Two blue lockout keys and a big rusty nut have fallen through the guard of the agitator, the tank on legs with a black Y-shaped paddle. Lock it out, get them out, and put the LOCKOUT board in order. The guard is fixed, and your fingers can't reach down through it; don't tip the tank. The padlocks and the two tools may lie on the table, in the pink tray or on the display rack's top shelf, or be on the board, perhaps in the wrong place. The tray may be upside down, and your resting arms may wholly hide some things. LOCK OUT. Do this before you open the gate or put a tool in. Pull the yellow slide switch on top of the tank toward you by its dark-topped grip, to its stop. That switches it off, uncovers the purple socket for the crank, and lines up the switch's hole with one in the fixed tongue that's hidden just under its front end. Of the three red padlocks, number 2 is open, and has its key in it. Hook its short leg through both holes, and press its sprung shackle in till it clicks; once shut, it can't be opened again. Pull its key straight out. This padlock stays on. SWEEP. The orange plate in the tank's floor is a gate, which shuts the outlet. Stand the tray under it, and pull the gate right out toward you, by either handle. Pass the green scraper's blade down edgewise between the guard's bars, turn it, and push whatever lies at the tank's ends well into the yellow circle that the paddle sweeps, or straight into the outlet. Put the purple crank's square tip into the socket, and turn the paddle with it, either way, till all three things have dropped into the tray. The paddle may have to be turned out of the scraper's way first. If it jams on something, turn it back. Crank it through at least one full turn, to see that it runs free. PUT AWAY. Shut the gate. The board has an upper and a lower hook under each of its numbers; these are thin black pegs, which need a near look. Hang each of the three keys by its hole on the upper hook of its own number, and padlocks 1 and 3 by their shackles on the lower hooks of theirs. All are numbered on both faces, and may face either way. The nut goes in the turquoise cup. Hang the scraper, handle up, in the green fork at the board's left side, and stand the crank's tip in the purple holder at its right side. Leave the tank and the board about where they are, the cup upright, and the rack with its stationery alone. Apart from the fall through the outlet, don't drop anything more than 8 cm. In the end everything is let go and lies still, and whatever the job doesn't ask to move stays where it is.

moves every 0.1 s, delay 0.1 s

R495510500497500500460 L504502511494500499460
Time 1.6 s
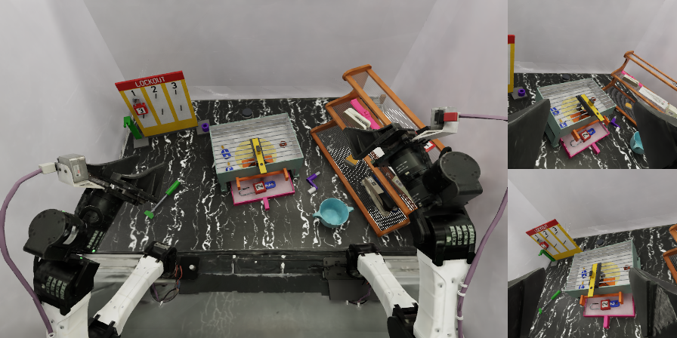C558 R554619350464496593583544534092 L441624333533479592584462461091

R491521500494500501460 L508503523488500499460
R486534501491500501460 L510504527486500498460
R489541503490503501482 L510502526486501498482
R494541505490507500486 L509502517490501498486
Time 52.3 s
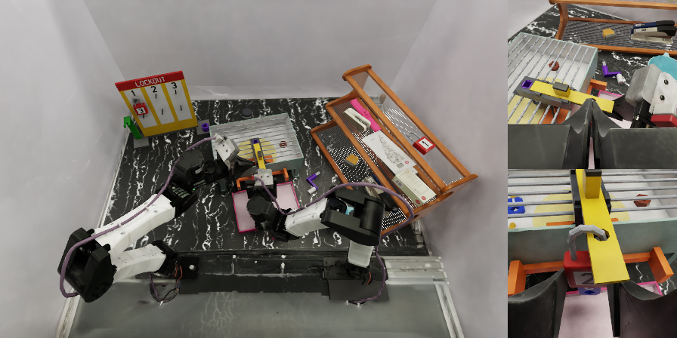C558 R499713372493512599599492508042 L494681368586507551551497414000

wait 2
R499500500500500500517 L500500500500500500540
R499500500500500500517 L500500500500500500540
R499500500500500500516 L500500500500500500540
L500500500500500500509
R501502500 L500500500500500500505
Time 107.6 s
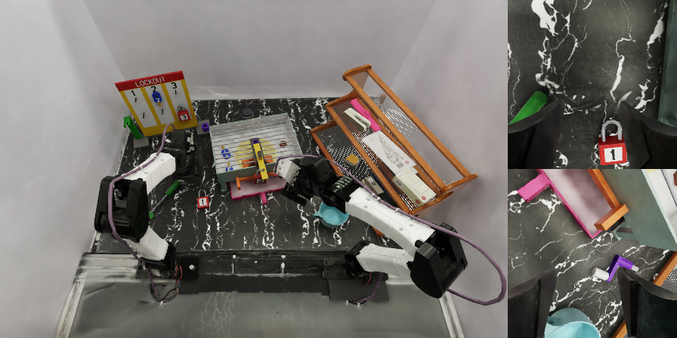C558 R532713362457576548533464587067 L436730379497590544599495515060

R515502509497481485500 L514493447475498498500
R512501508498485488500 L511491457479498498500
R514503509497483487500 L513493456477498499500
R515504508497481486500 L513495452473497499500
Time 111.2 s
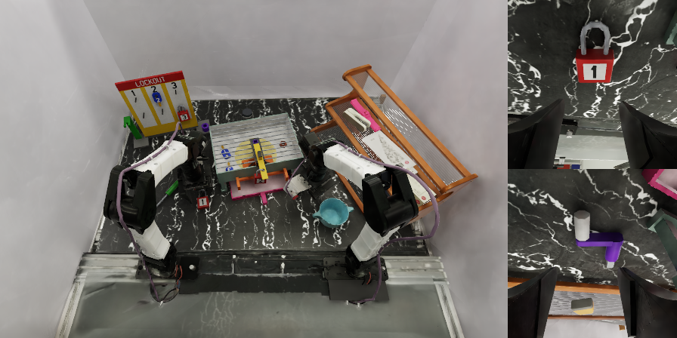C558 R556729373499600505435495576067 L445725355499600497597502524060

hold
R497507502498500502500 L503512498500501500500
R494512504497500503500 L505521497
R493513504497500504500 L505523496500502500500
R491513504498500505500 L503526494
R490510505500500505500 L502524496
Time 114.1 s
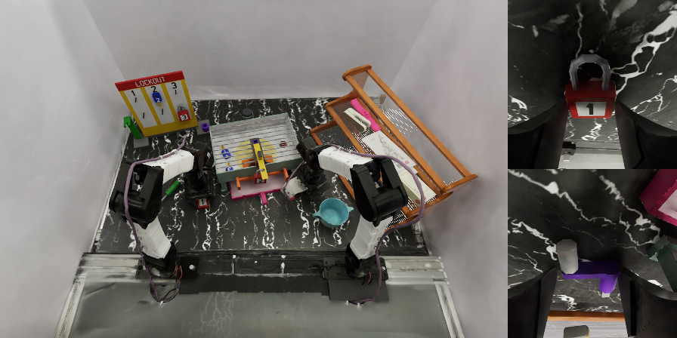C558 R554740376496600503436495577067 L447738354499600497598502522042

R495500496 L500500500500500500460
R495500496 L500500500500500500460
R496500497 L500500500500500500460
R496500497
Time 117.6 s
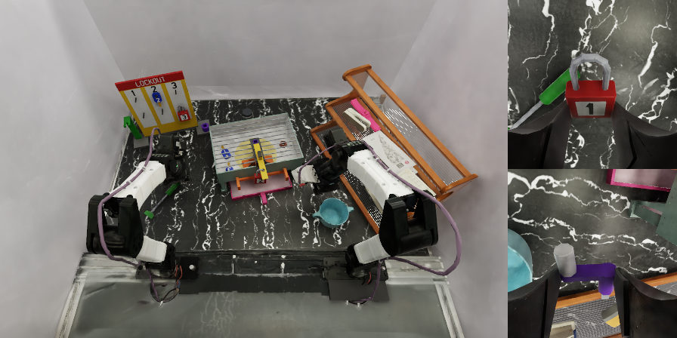C558 R553719367460591511471475592057 L424725377487583554597499525042

R503470509507523520490 L460464558538500511490
R504468510507524521490 L461461558539500511490
R505467510507524521490 L461459557539500511490
R505466511507524521490 L464458556539501511490
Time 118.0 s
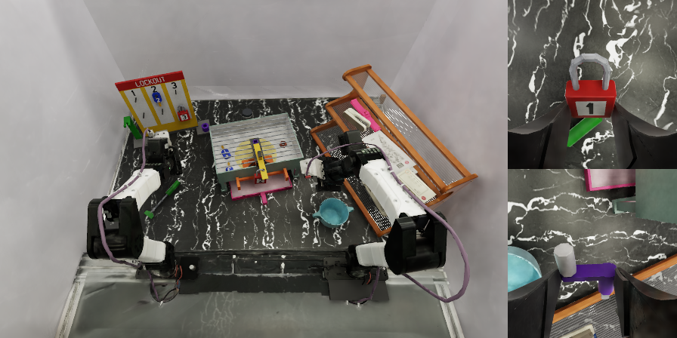C558 R553712365447581524495469595057 L413724388480565573596499527042

R504465511506523521490 L466458555538501510490
R504464511506523521490 L468459552536501510490
R505464511506523522490 L468457550536501510490
R506464511507524522490 L469454548536501510490
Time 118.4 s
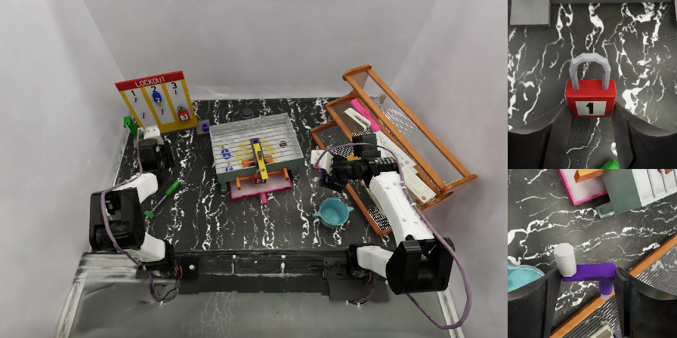C558 R552704365438569537520468593057 L404722400476545586596498528042

R507462511507524522490 L469452546537501511490
R507461512507524521490 L469452546536501511490
R507459513507524521490 L469452546536501511490
R508460513507524522490 L474455545530501510490
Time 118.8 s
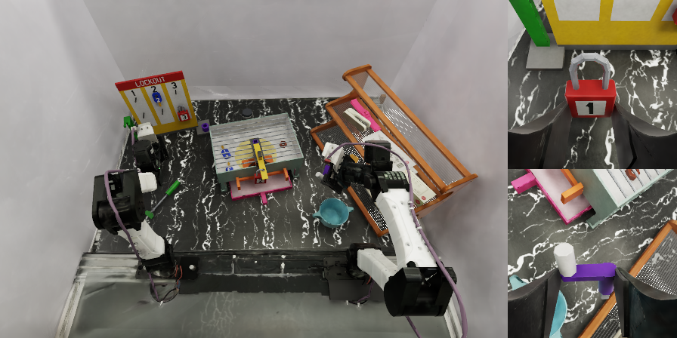C558 R551695364434555551543472586057 L396722410473526593596496528042

R509460514507525522490 L479454546525502509490
R510460514507525522490 L486449538522502508490
R510460515508525521490 L490449526519501507490
R511467516507521516490 L491458515515500506490
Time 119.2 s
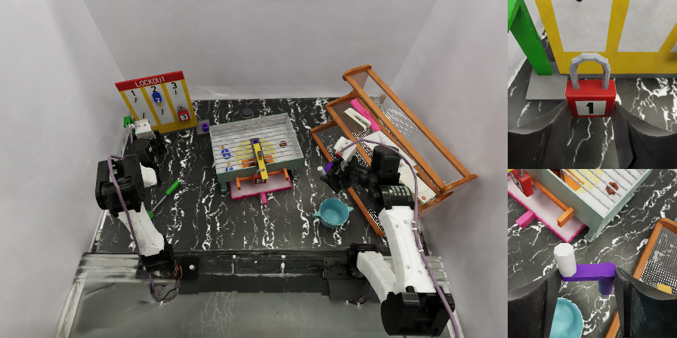C558 R550687363434541563562482576057 L393720420474514596596496527042

R514469517507521514490 L492464511512500506490
R514471518507521513490 L492466510512500505490
R515472518508521512490 L492466510512500505490
R514476517507519509490 L493469509511500505490
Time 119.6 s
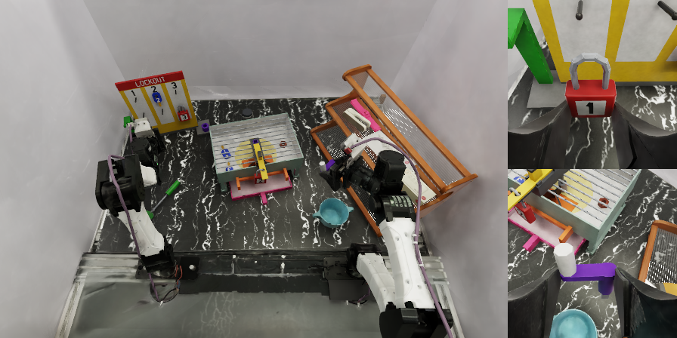C558 R550683363438532571573491568057 L392717421474511596596496527042

R514474516508518508490 L494475507508500504490
R513472516509517508490 L498484504505500503490
R513472515509518509490 L500493501
R514473515509519510490 L500498499
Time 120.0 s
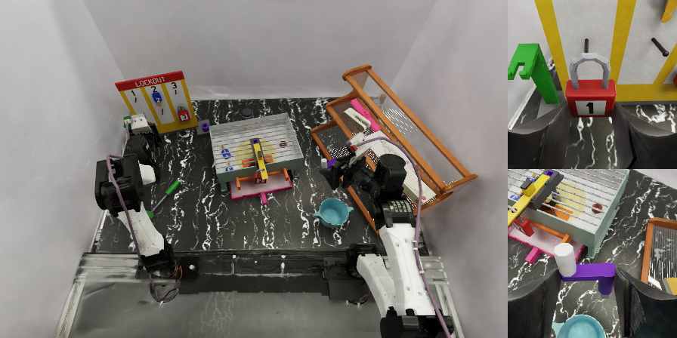C558 R550680364442528577579497561057 L391711423474502596596498526042

R513474515509517508490
R514476516509514505490 L501501499
R514477516509512503490 L501501499
R514480516508511502490 L501501499
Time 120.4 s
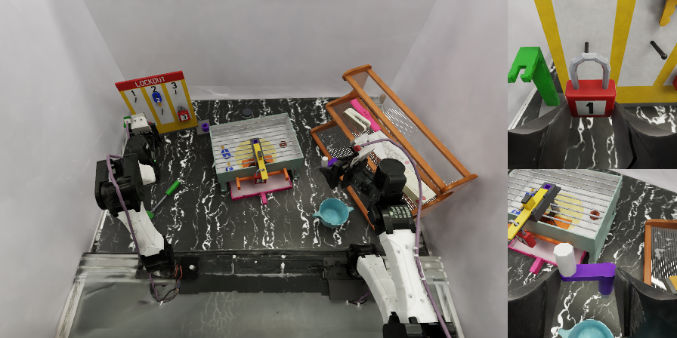C558 R550678364445523580583500556057 L391711423474502596596498526042

R513481515508510501490
R513481515508510501490 L501501499
R512482513508508500490
R510484511507507500490
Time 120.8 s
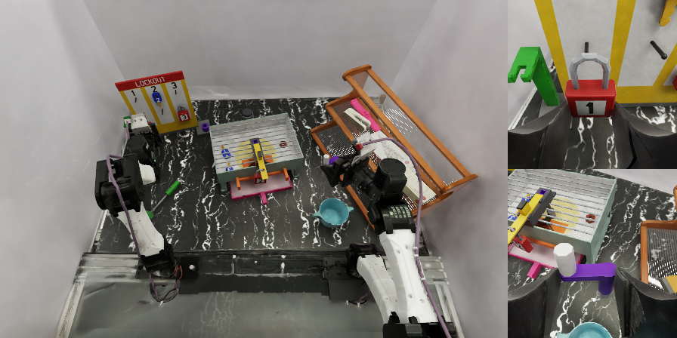C558 R551676366449521583585500552057 L391711423474502596596498526042

R507487507505504500490 L500501499
R504490504504503500490 L500502499
R502493502 L500501499
R501495500 L500501499
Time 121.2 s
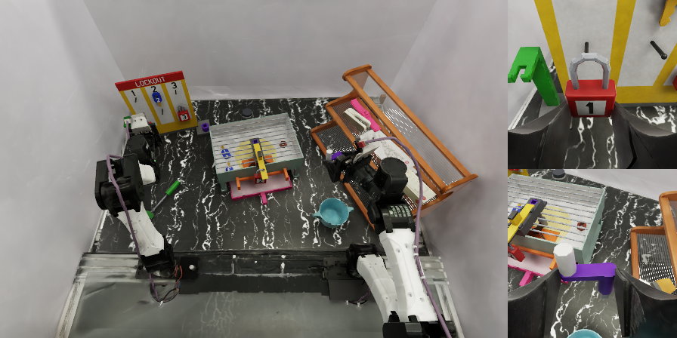C558 R553674368452518586587498549057 L391711423474502596596498526042

R499496499 L500501499
R499497499 L500502499
R499497499 L500502499
R499498498 L500502499
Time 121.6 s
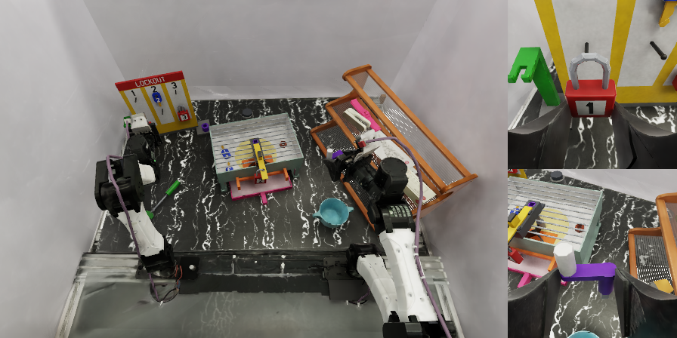C558 R553674368453517586587498548057 L391710423474502596596498526042

R499499499 L500502499
L500502499
L500502499
L500502499
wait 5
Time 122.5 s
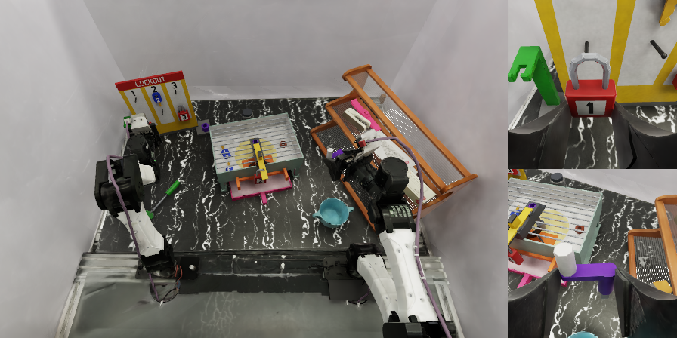C558 R553673368453517586587497548057 L391711423474503596596498526042

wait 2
L498501505
L495502510
L493503515
L491505520
L490507522501499500490
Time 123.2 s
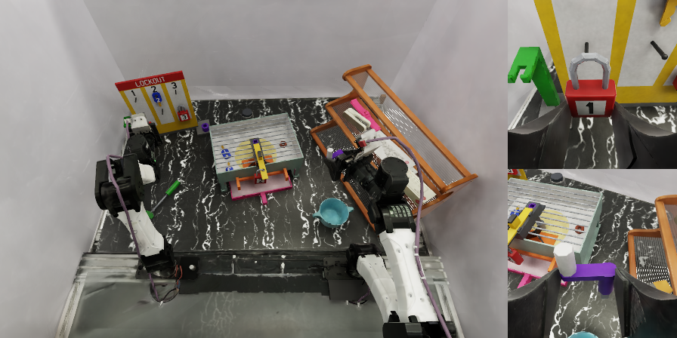C558 R553673368453517586587497548057 L390710425474502596596498527042

L491509521
L493508520
L493505521
L494502517
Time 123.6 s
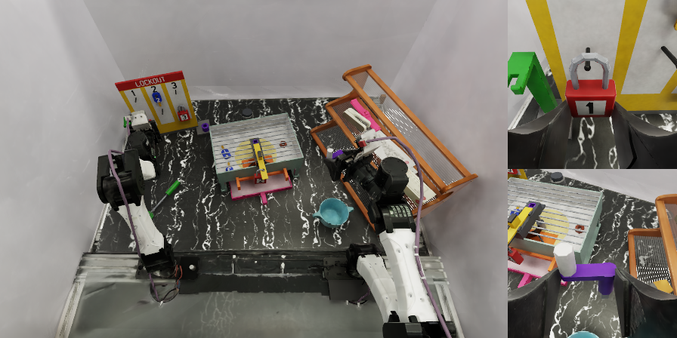C558 R553673368453517586587498548057 L389713429473502596596498527042

L494503516
L495506514
L495507515
L496510512
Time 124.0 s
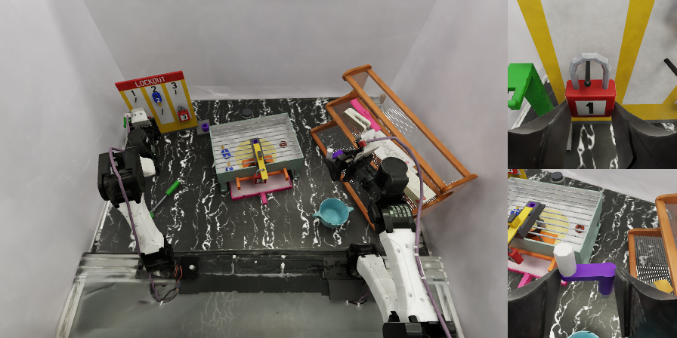C558 R553673368453517586587498548057 L388712432473501596596498527042

L496513509
L497514506498500499490
L497511506
L497507506
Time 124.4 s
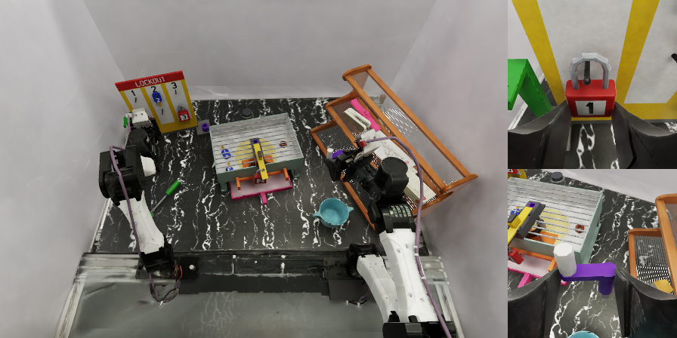C558 R553673368453517586587498548057 L388715432473503596596498527042

L497505506
L497505506
L497505506
L497505506
L497504505
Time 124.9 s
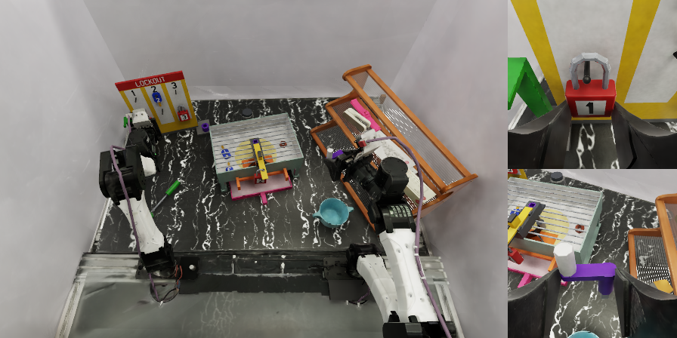C558 R553673368453517586587498548057 L388716433473503596596498527042

L497501504
L498498502
L499497501
hold
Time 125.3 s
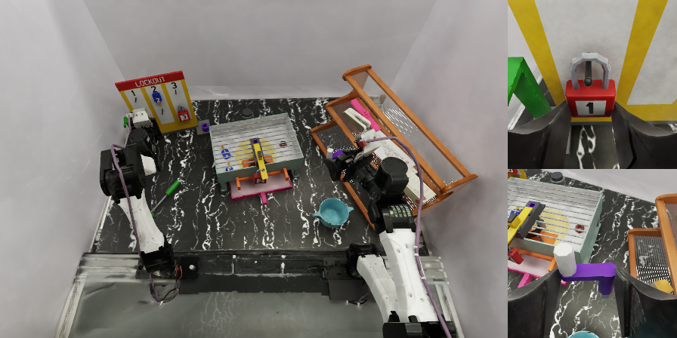C558 R553673368453517586587498548057 L387717434473503596596498527042

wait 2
L500500500500500500518
L500500500500500500518
L500500500500500500518
hold
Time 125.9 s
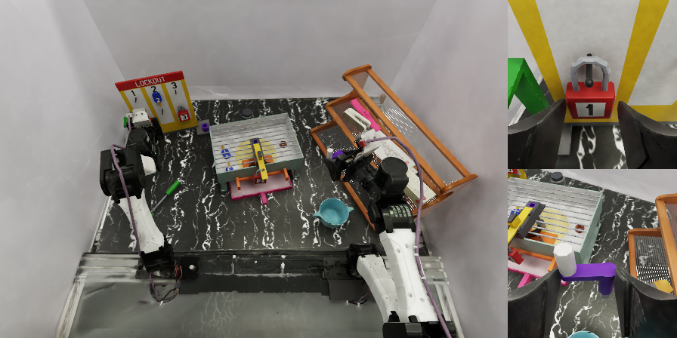C558 R553673368453517586587498548057 L387717434473503596596498527059

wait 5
L503501488
L507502477
L514502464
L519498455
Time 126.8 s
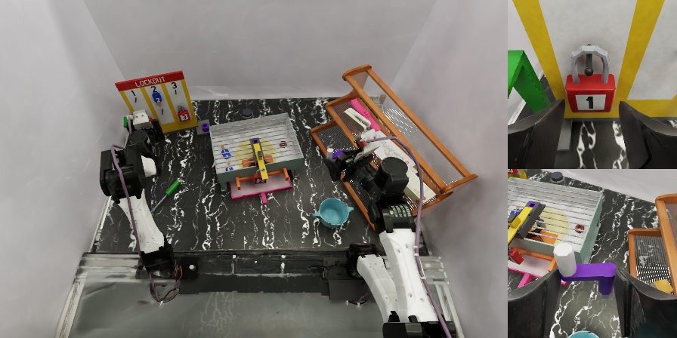C558 R553673368453517586587498548057 L388721429473506596596498527059

L515486468
L520476475503500501500
L528475478502500500500
L539480472498501499500
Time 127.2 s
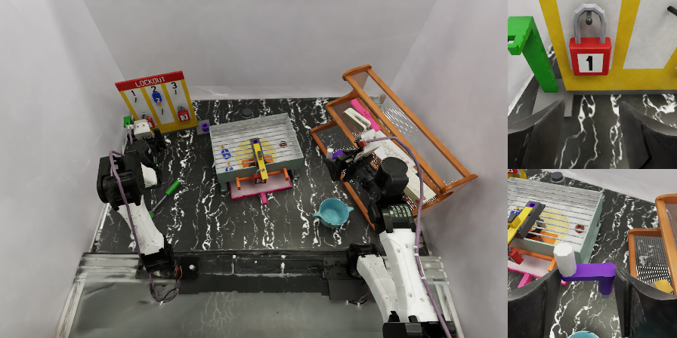C558 R553673368453517586587498548057 L392717421473505596596498527059

L543483469496501499500
L539488468493499498500
L536494466491498498500
L534498465490498498500
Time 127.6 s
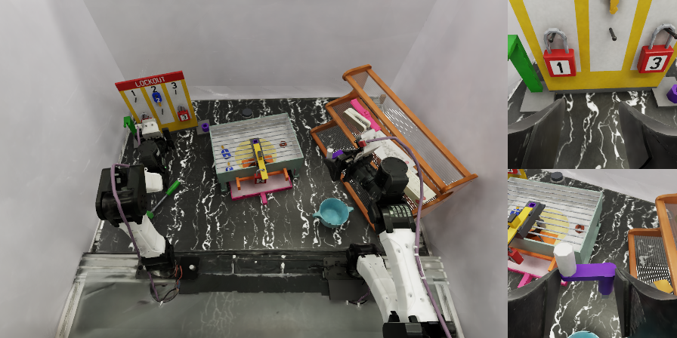C558 R553673368453517586587498548057 L406706414476503597597497524059

L533501464489498498500
L532503464488497499500
L532503464487497499500
L531504463487497499500
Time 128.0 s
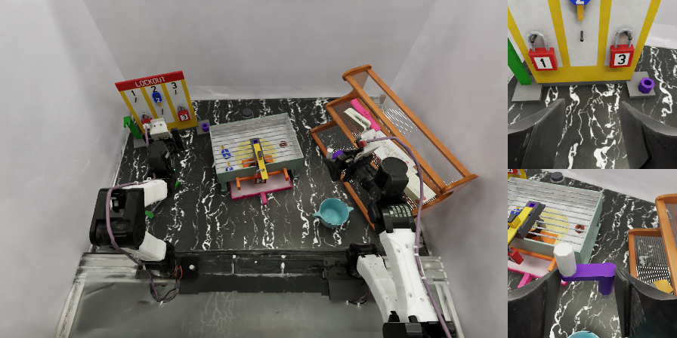C558 R553673368453517586587498548057 L418699407478505597597496522059

L529506463486497499500
L527507463486496500500
L527507463486496501500
L526503465487496501500
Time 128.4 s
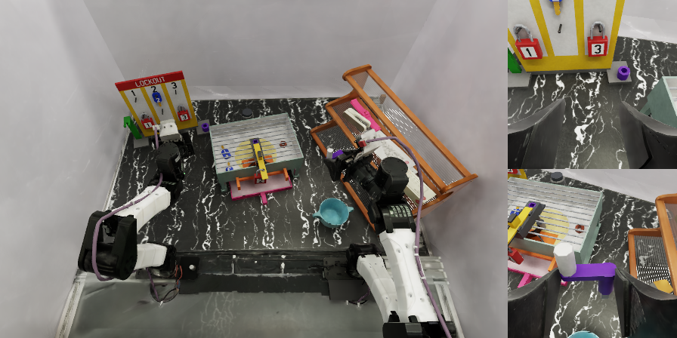C558 R553673368453517586587498548057 L429695398480511597598495521059

L525497466489496501500
L524494466490495501500
L524495466490495501500
L524498465490495502500
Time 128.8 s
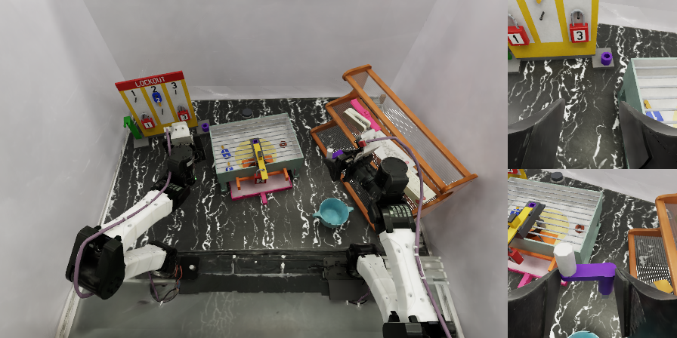C558 R553673368453517586587498548057 L441690390481516597598494520059

L522500464490495502500
L520502465490495503500
L520504464490495503500
L520506464490494503500
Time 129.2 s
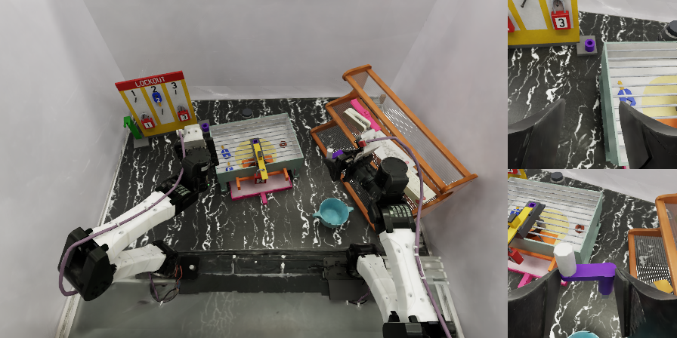C558 R553673368453517586587498548057 L452686381483522596598493518059

L517510466491494504500
L517518467491494505500
L516525468491494506500
L512524472492494506500
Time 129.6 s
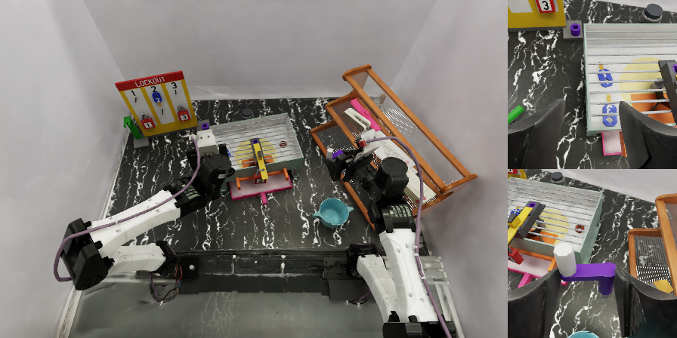C558 R553673368453517586587498548057 L463687372485528595598492518059

L512528474493495506500
L510531476494494505500
L511532477495495505500
L511536480496496505500
